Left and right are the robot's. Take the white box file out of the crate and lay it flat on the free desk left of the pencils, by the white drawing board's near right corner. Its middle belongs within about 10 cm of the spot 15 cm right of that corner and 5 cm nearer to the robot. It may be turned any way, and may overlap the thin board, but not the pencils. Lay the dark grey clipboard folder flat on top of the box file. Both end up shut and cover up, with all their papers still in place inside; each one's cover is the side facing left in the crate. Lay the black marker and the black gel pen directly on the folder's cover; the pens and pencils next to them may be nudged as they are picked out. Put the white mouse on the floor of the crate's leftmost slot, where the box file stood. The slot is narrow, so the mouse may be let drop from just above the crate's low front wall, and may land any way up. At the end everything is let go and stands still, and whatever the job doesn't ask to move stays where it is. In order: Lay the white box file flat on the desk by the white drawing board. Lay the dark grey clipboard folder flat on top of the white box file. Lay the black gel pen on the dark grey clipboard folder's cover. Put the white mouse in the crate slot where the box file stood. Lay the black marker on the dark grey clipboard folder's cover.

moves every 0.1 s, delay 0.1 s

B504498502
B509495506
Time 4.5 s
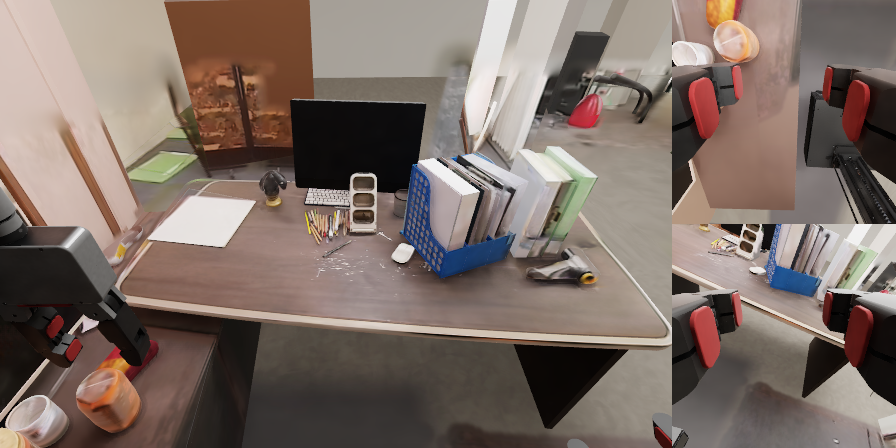C536 R606636296498533594593467514106e665598230 L391634334498600502600502498106e355572303 E500537

B513493510
B516491511
B517490514
B517489515
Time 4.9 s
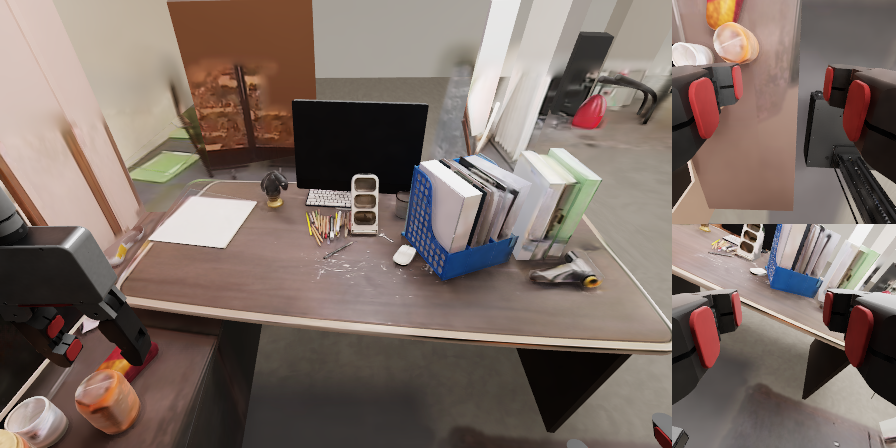C538 R605642296497533594593467514106e664604230 L390640333498600502600502498106e354578302 E500537

B518489516
B518489516
B518489516
B518489516
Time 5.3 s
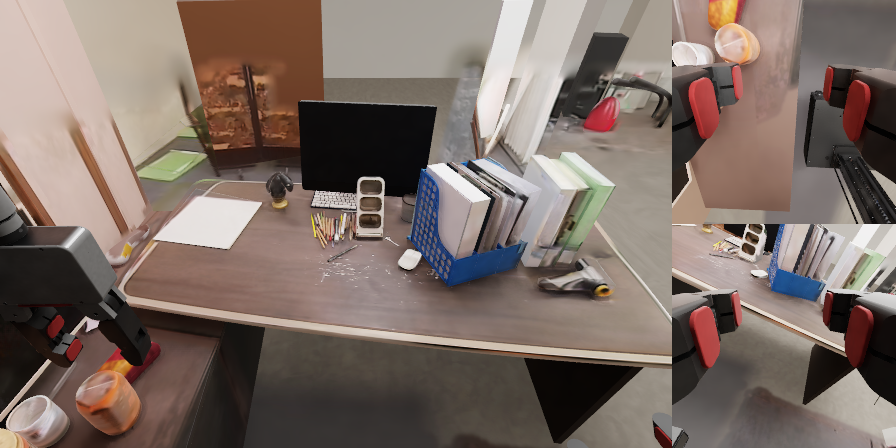C537 R607638296497533594593467515106e666600230 L391637332498600502600502498106e356574300 E500537

B517489516
B517489516
B517489516
B517489516
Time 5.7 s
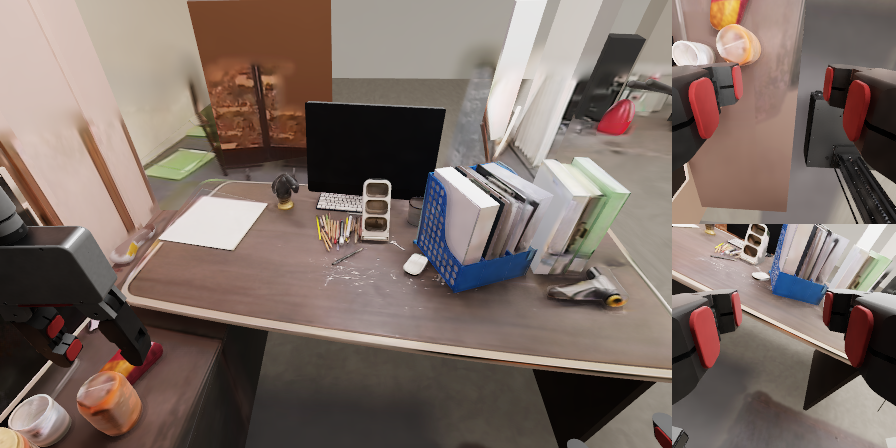C538 R607638298496533594593467515106e667600233 L391637333498600502600502499106e356574302 E500537

B518489516
B518489515
B518489515
B518489516
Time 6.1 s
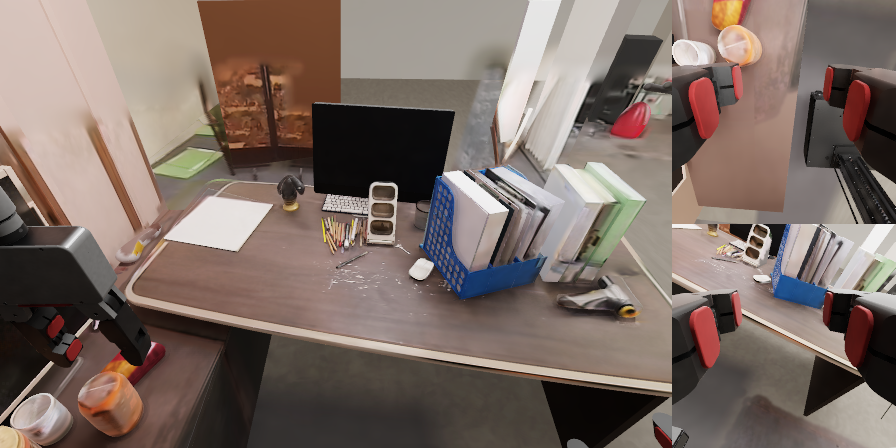C537 R607638298496533594593467515106e667600233 L391636333498600502600502499106e356574302 E500537

B517489516
B517489516
B517489516
B517489516
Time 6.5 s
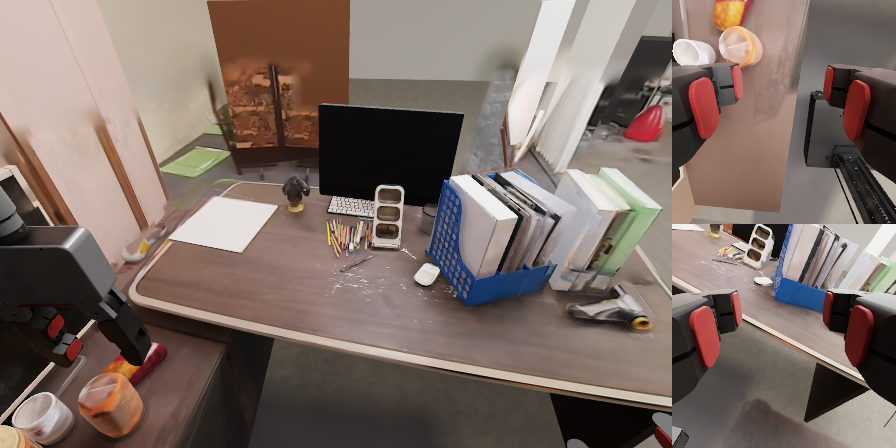C537 R606641297497533594593467515106e666603232 L391639333498600502600502498106e355577301 E500537

B518489516
B518489516
B518489516
B517489515
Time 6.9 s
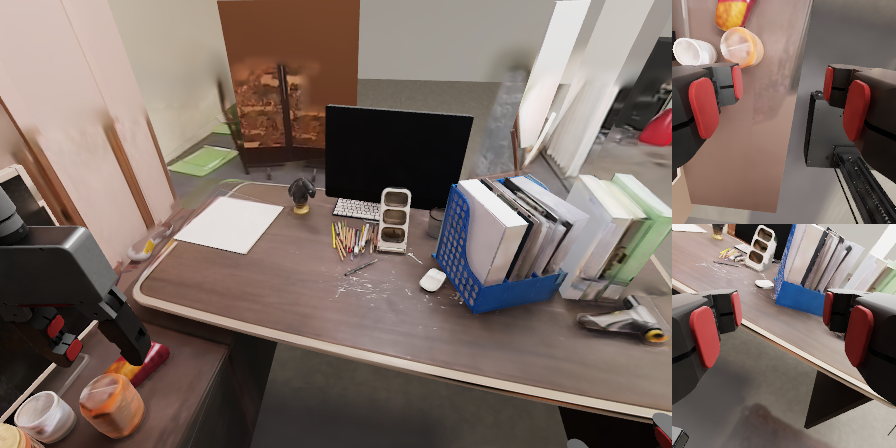C537 R608637298496533594593467515106e668599233 L392635333498600502600502499106e357573302 E500537

B517489515
B517489516
B517489516
B518489516
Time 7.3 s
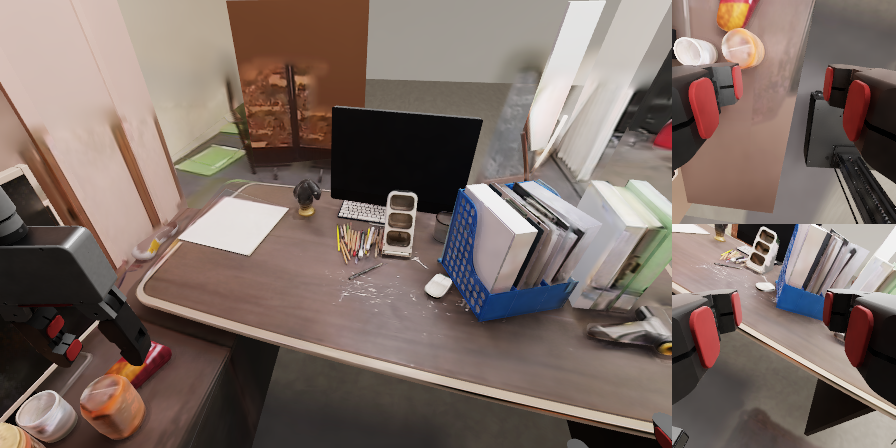C537 R608639298497533594593467515106e667601232 L392637334498600502600502498106e356575302 E500537

B518489516
B518489516
B517489516
B517489516
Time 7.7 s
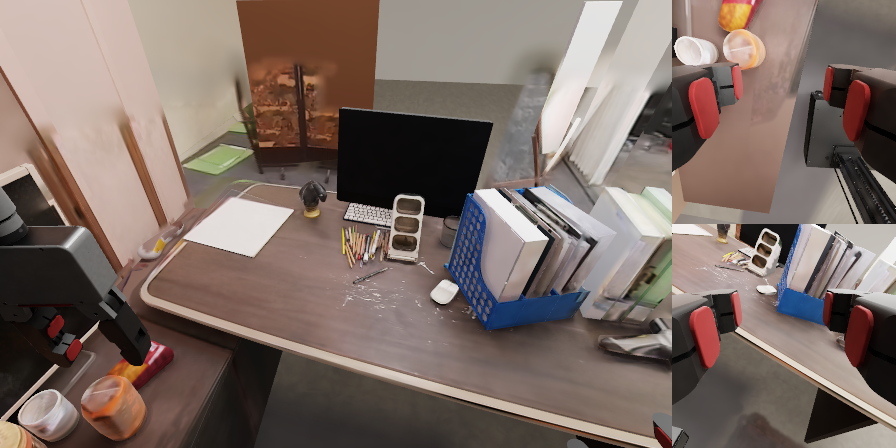C537 R603641300497533594593467515106e662603234 L387639336498600502600502498106e352576304 E500537

B517489516
B517489516
B517489516
B517489515
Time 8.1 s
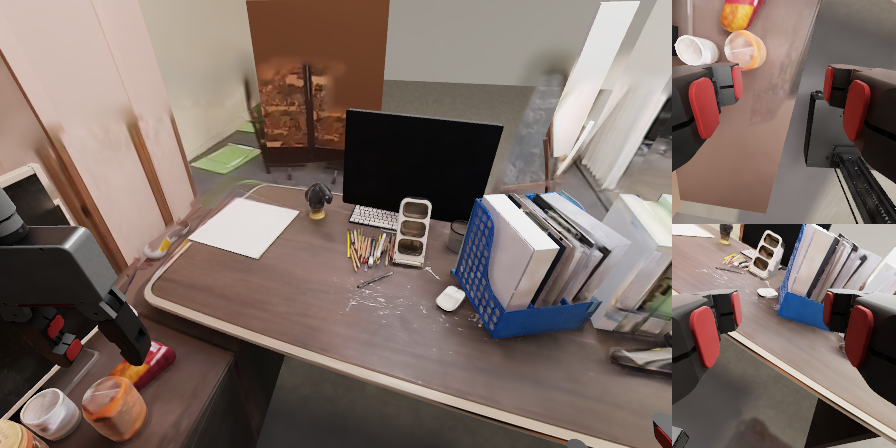C537 R603638294498533594594467513106e661600227 L388636333499600502600502497106e352574302 E500537

B517489515
B517489515
B518489516
B518489516
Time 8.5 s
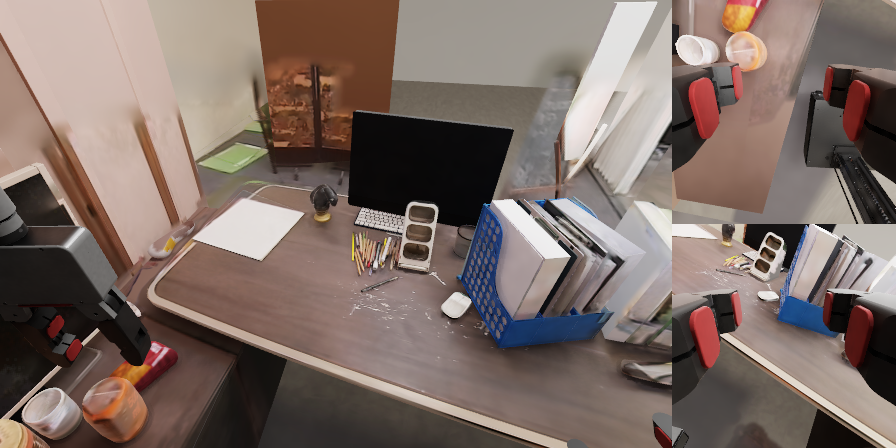C537 R607640293497533594593467514106e666602227 L392638330498600502600502498106e356576299 E500537

B518489516
B517489516
B517489516
B517489516
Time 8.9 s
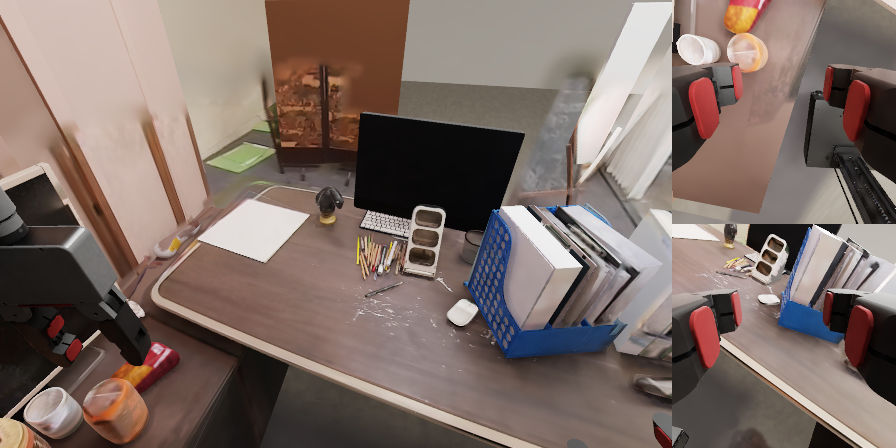C537 R603642297497533594593467514106e663604231 L388640334498600502600502498106e352577302 E500537

B517489516
B517489516
B517489516
B517489516
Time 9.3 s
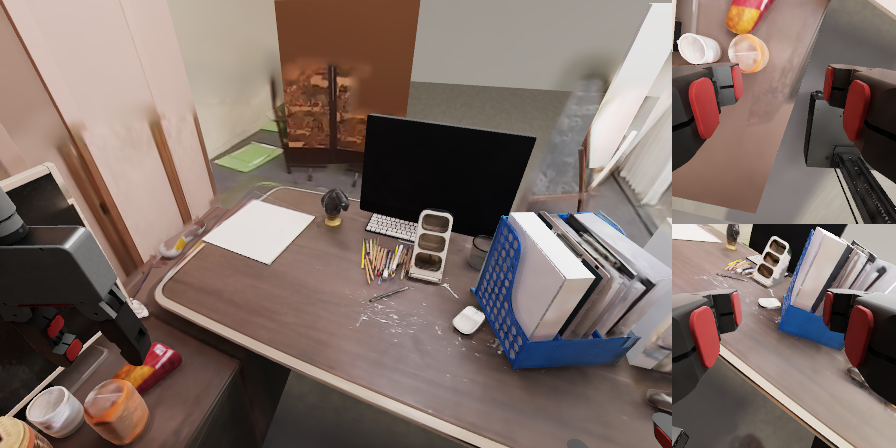C537 R603634298496533594593467515106e662596232 L387633333498600502600502499106e351570301 E500537

B517489516
B517489516
B517489515
B513492512
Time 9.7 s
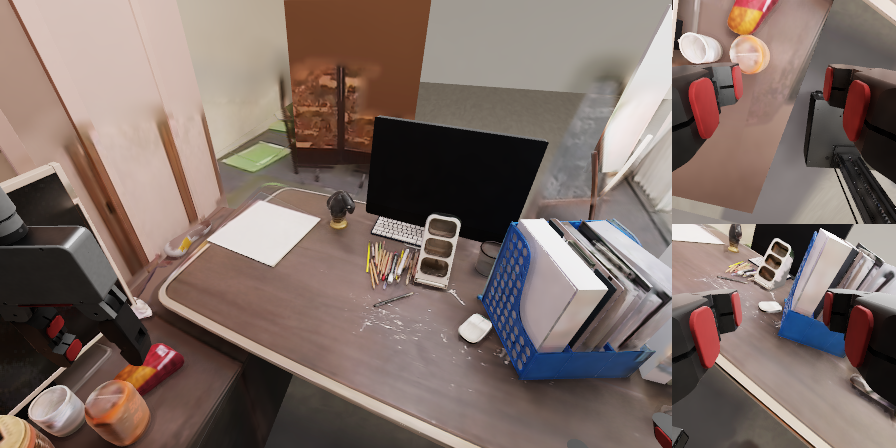C537 R605634296497533594593467515106e664596230 L389633332498600502600502499106e353570300 E500537

B508494508
B504496505
hold
hold
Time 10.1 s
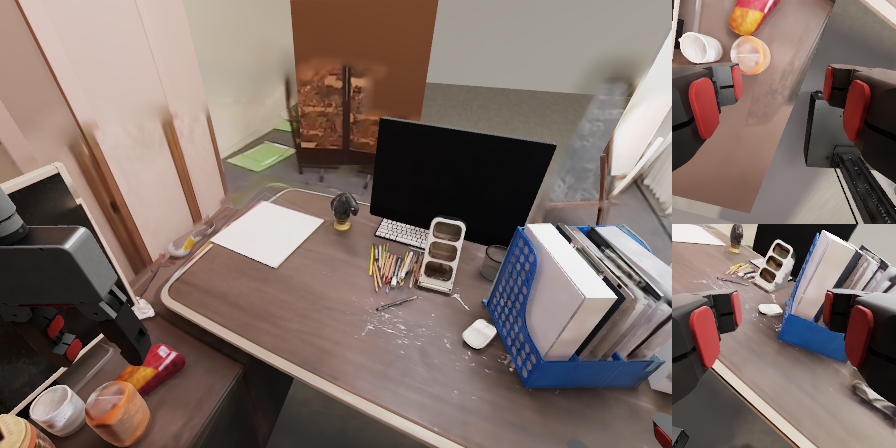C537 R606638296498533594593467514106e664600230 L391636335498600502600502497106e355574304 E500537

hold
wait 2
R509504521508503507500
R517508542516506513500
R521508552520508515500
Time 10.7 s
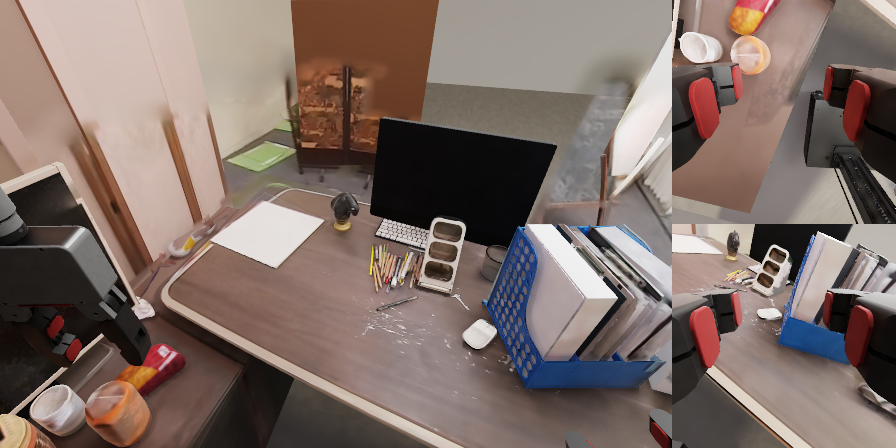C537 R608640301499526596596473509106e664601233 L390636335498600502600502497106e355574304 E500537

R521509552520508515500
R521509550519508515500
R521509551520508515500
R511505530511504509500
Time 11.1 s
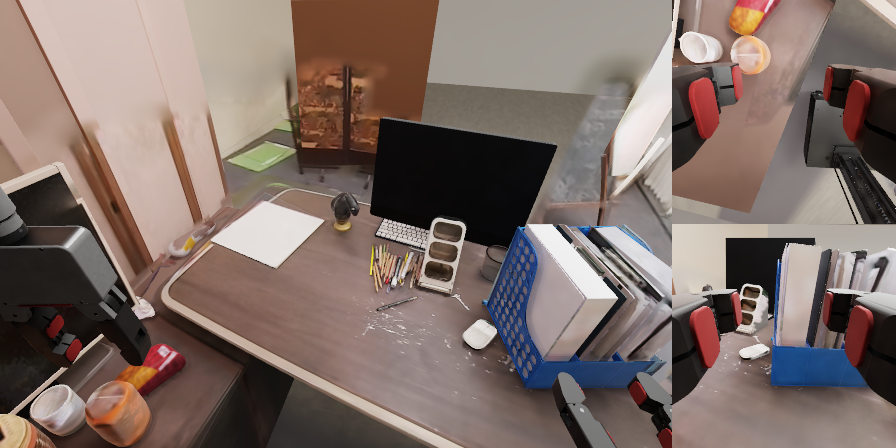C537 R618643323508498600600495492106e659607239 L391636335498600502600502497106e355574304 E500537

R503501509503501502500
hold
hold
hold
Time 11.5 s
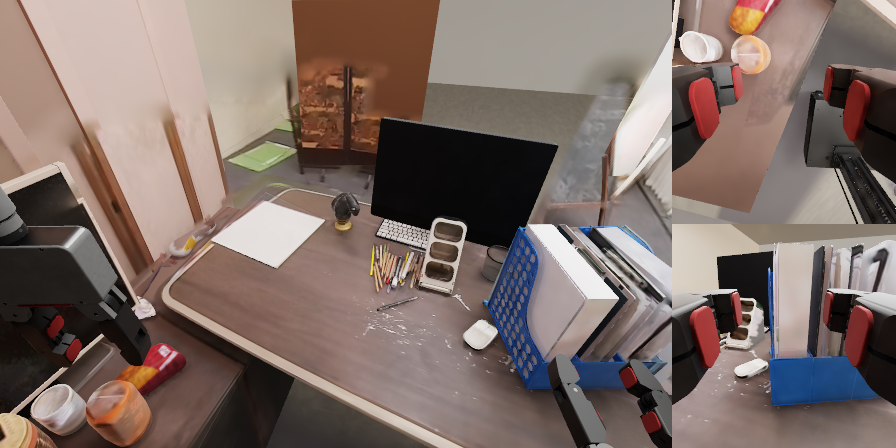C537 R620644328510491599599500490106e656611241 L391636335498600502600502497106e355574304 E500537

hold
R499495515502497500500
R499489530504494500500
R499487534505494500500
R499489531504495500500
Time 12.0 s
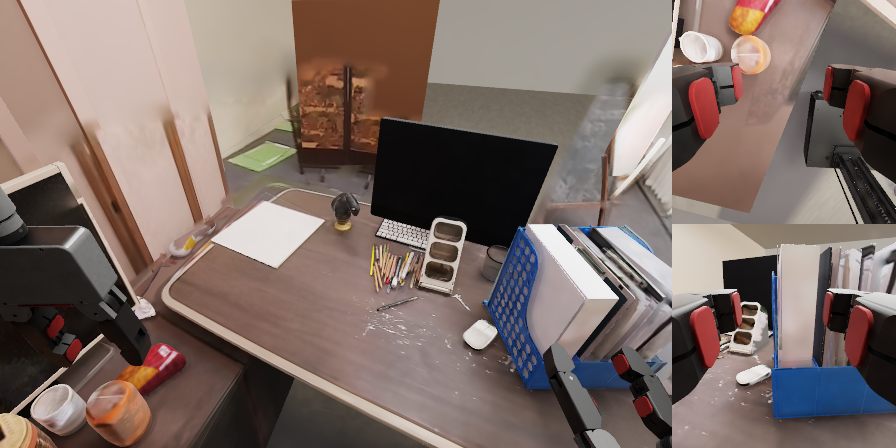C537 R619642335505488599600501495106e658608244 L391636335498600502600502497106e355574304 E500537

R500494526502497500500
R501497520
R500500518
R500500517
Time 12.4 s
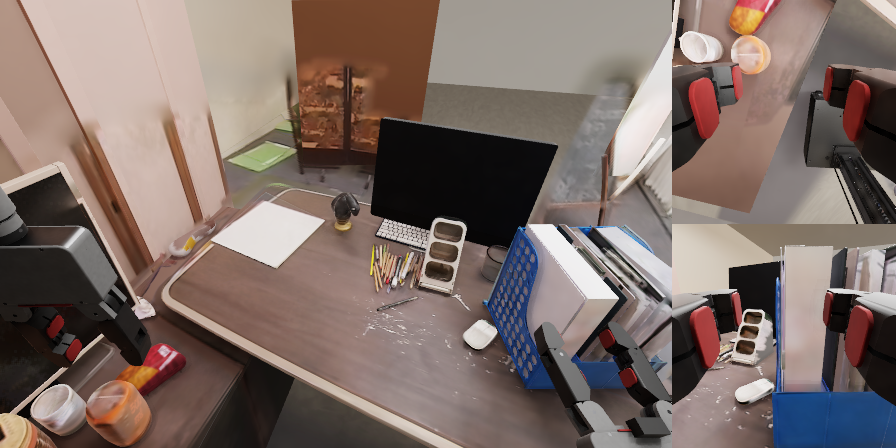C537 R619640345501486599600501499106e660605249 L391636335498600502600502497106e355574304 E500537

R501500509
R502500502
R506500499
R510500499
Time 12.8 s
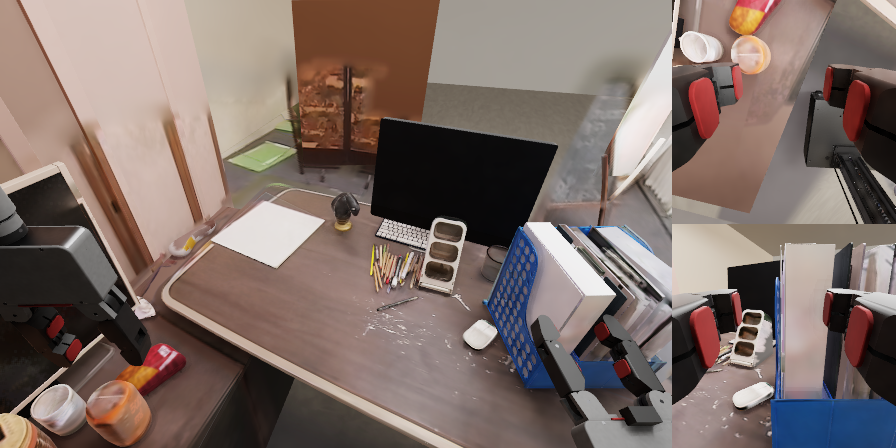C537 R620639348501485599600501499106e660604250 L391636335498600502600502497106e355574304 E500537

R513500500
R515500500
R509500500
R503500500
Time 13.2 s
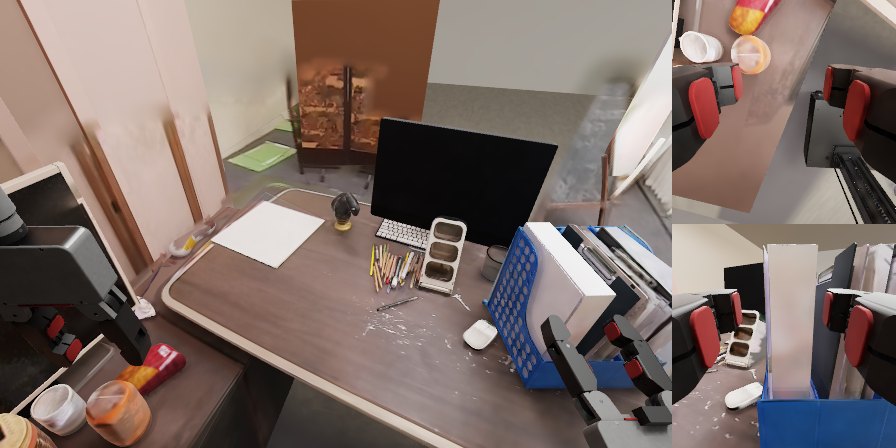C537 R625639348502485599600501498106e662601249 L391636335498600502600502497106e355574304 E500537

hold
hold
R499500508
R498500516
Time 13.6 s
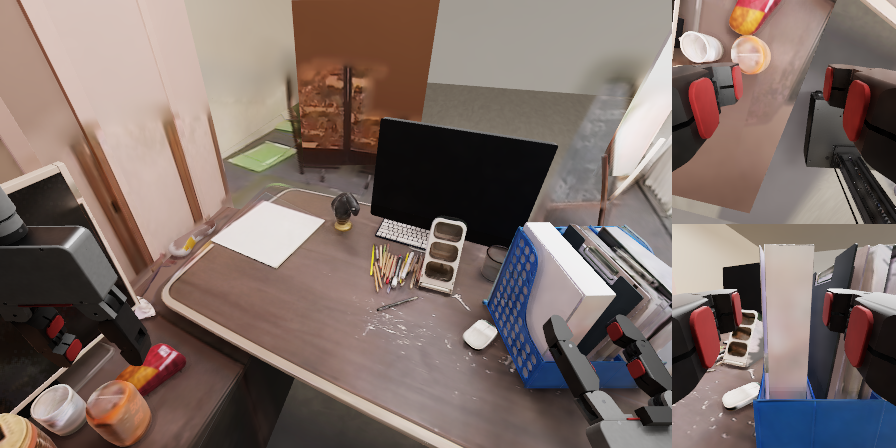C537 R625639349502486599600501498106e662601250 L391636335498600502600502497106e355574304 E500537

R499500521
R500500523
R500500523
R500500522
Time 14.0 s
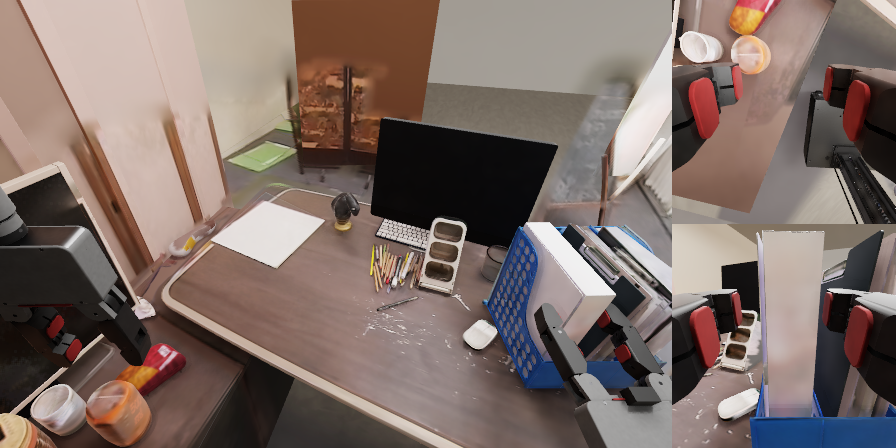C537 R625639357501486599600501499106e662600252 L391636335498600502600502497106e355574304 E500537

R501500519501500500485
R501500516501500500485
R500500509500500500488
R499500502500500500479
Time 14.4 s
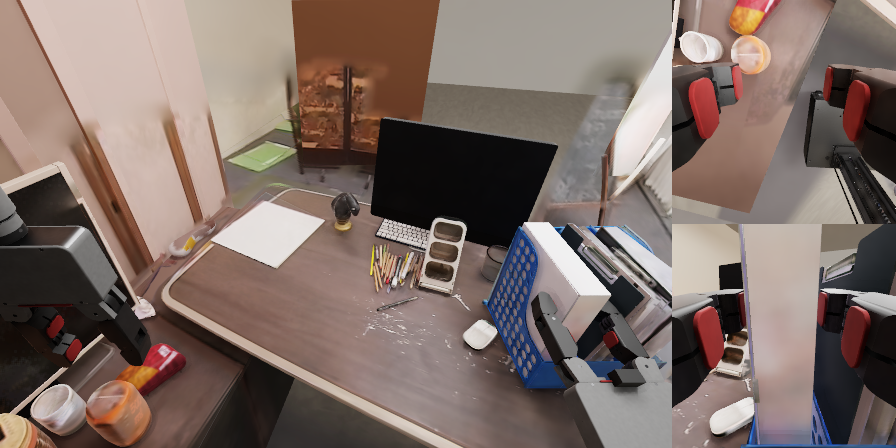C537 R625639364501485599600500499087e661600255 L391636335498600502600502497106e355574304 E500537

R499500499500501500469
R499500498500502500475
R499500497500503499469
R499499497500504499486
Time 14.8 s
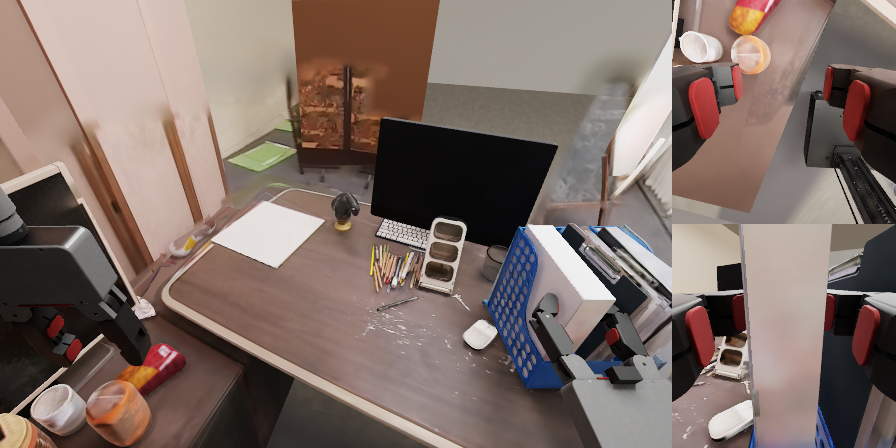C537 R625639365503484599600501497040e661601255 L391636335498600502600502497106e355574304 E500537

R499500497500503500475
R499500497500502500475
R500500497500501500475
R499499498
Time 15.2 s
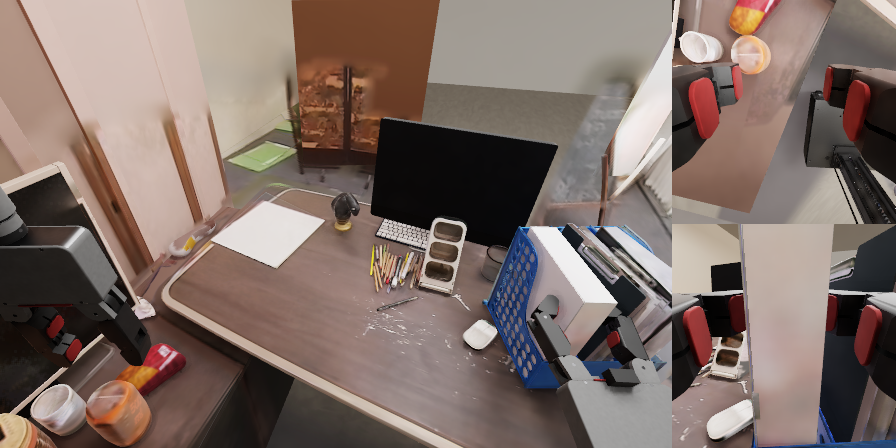C537 R625639363507484599600500493037e659603255 L391636335498600502600502497106e355574304 E500537

R499492498501500500490
R500486498503500500490
R500474499504500500490
R500466499504500500490
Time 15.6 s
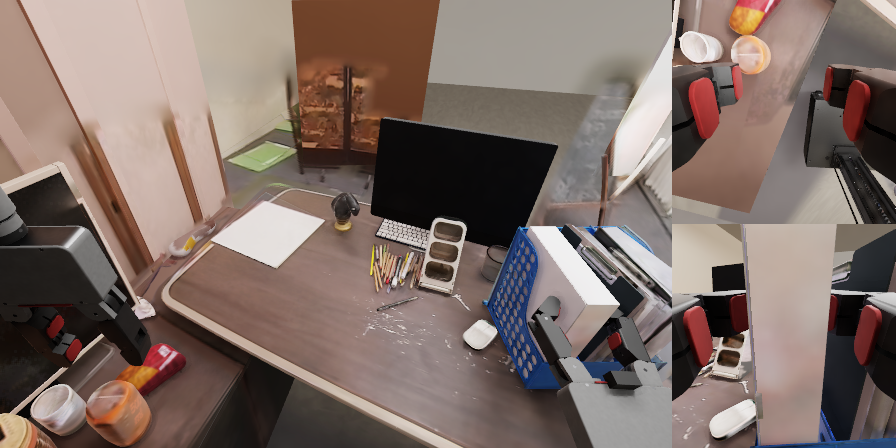C537 R624636362507484598600500493038e660602254 L391636335498600502600502497106e355574304 E500537

R501456500
R501451500
R502447501
R502447501
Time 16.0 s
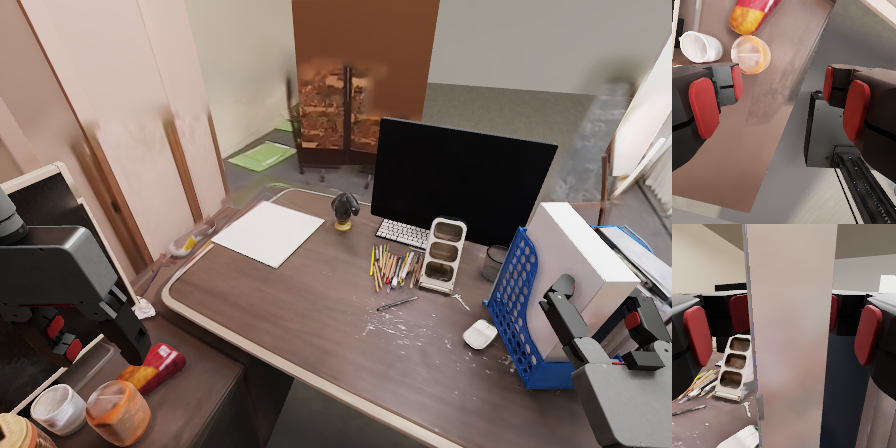C537 R624618362507481598600501493037e665593255 L391636335498600502600502497106e355574304 E500537

R502447501
R502448500
R501469500
R501490500
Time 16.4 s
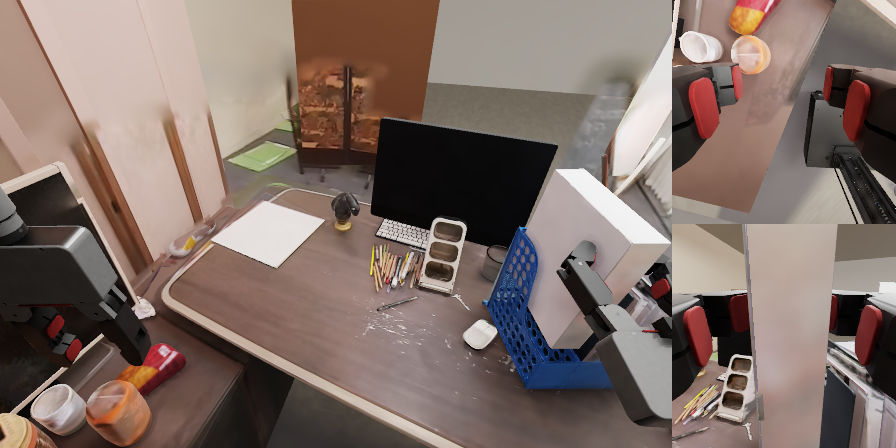C537 R624598362507480598600501493037e671581253 L391636335498600502600502497106e355574304 E500537

hold
hold
hold
R500499476
R500500452
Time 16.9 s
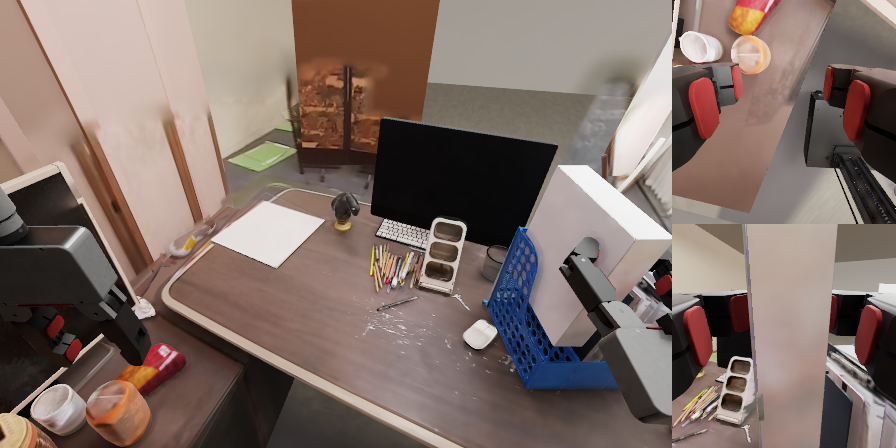C537 R624597361507480598600501493037e672580252 L390636335498600502600502497106e355574304 E500537

R500500443
R500501444
R500499443
R500499443
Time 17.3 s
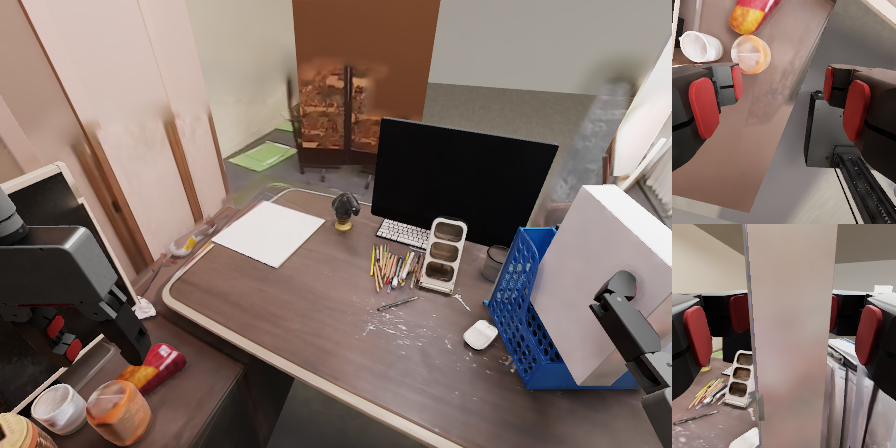C537 R624597338507480598600500493037e671584248 L391636335498600502600502497106e355574304 E500537

R492501454e491526492
R485503465500498500490e489527493
R466506494500495500490
R450509519500493500490
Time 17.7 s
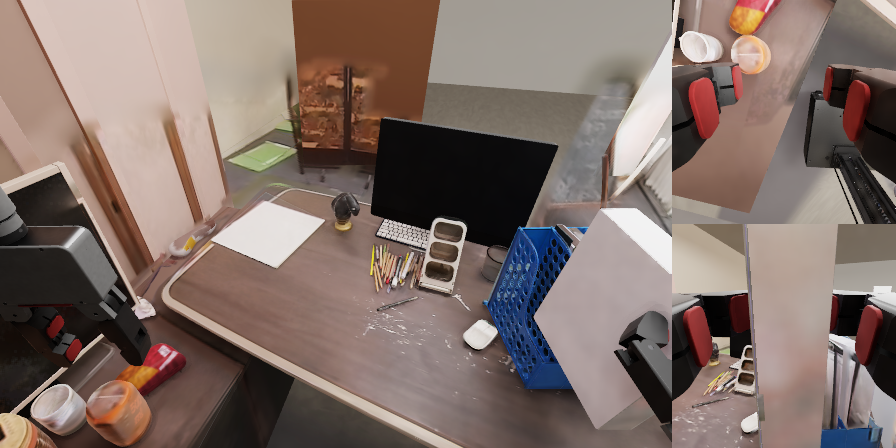C537 R619598322505480598600500495036e667594245 L391636335498600502600502497106e355574304 E500537

R442510531500492501477
R442510533500492500477
R441510534500492500477
R441510533500492500490
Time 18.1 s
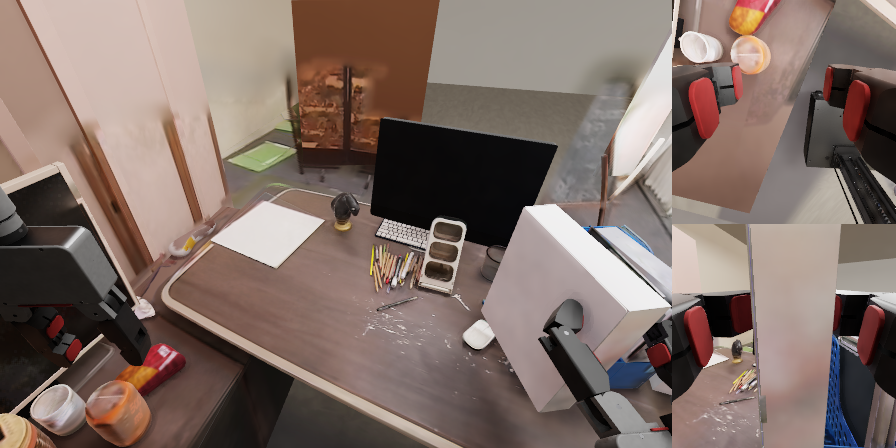C537 R595602334494480598600500506035e661602251 L390636335498600502600502497106e355574304 E500537

R440511532500492500490
R440512531500492500490e476516527
R438511530500492500490e473515528
R438511528500491500490
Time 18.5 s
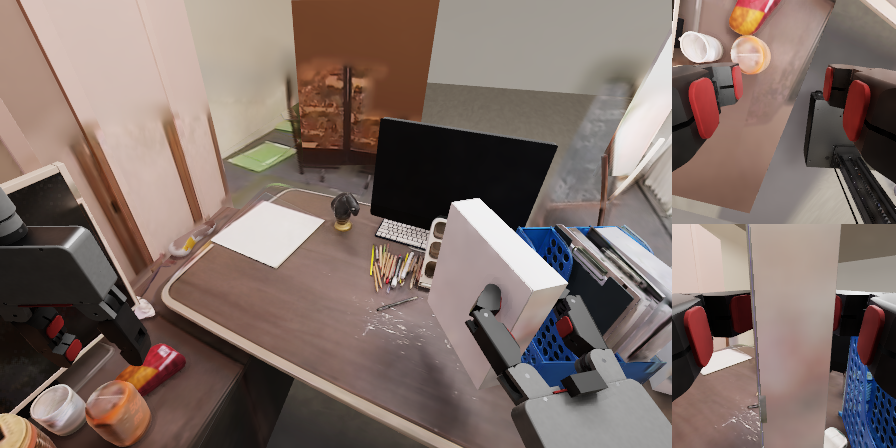C537 R571607348483481597598500518035e652609260 L390636335498600502600502497106e355574304 E500537

R438512525500491500490
R437512526500492501490
R436512525500492501490
R437512524500492500490
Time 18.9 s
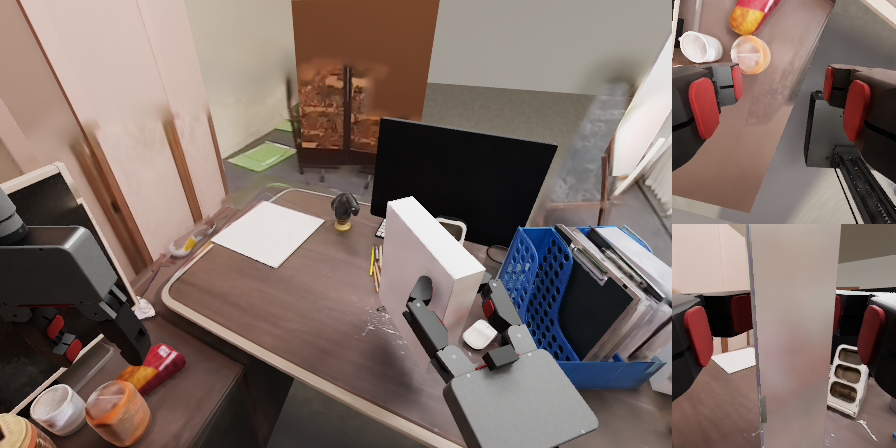C537 R545613359471481594596500529035e640614269 L390636335498600502600502497106e355574304 E500537

R437512523500492500490
R435512522500491501490
R435513521500491500490
R435512519500492500490
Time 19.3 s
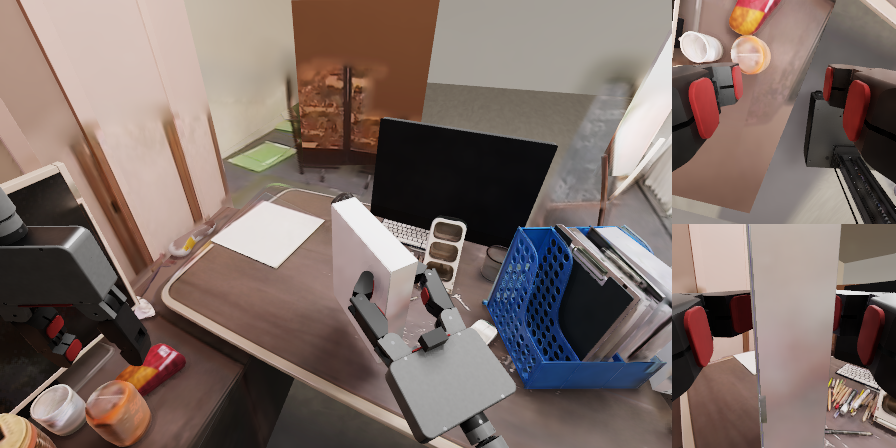C537 R519619369460481590591500541035e627617277 L390636335498600502600502497106e354574304 E500537

R434512517500492500490
R435513514500492500490
R433513514500492500490
R432512512500492500490
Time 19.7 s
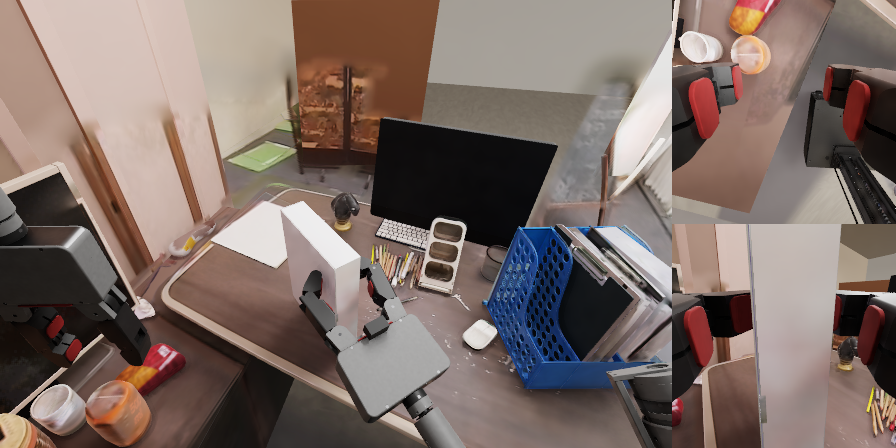C537 R492625376450481585586500551034e610618283 L390636335498600502600502497106e354574304 E500537

R433511512500492500490
R435512512500492500490
R440511509500493500490
R444510507500494499490
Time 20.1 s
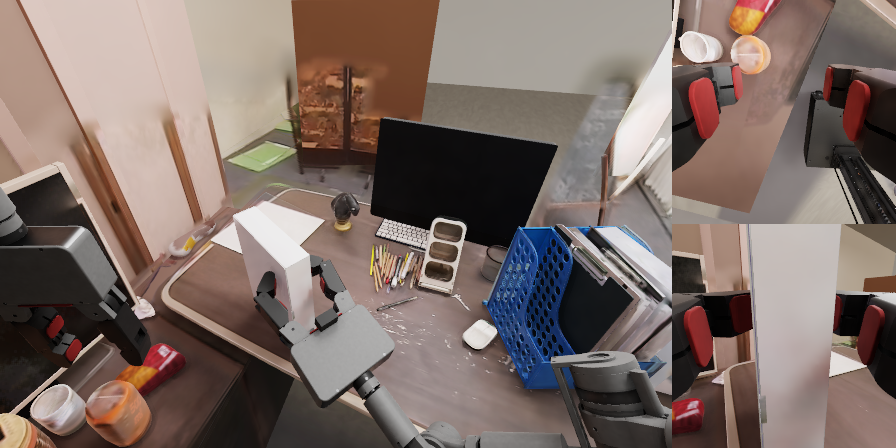C537 R466631383441481579580501560034e589616286 L390636335498600502600502497106e354574304 E500537

R452510505499496499490
R461511506498498499490
R466510503498499499490
R471512501498499498490
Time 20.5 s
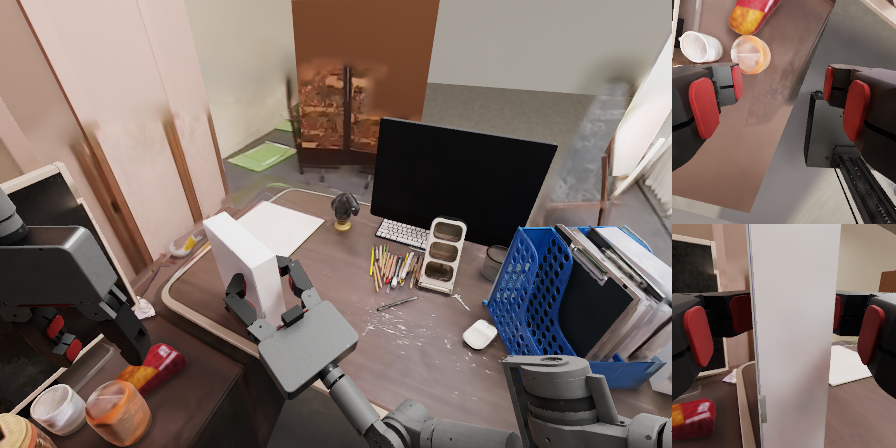C537 R448636386438484576577501563034e569613282 L390636335498600502600502497106e355574304 E500537

R484514500e482508483
R494514499e489512488
R498508499 L500498500
R499504500
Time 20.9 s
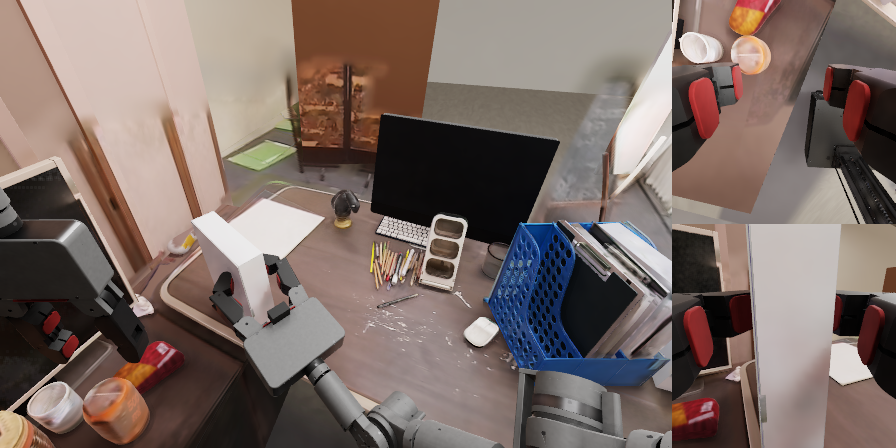C536 R443634386437485576577500564034e564612276 L391632333498600502600502497106e356570303 E500537

L500498500
L500497500
L500498500
hold
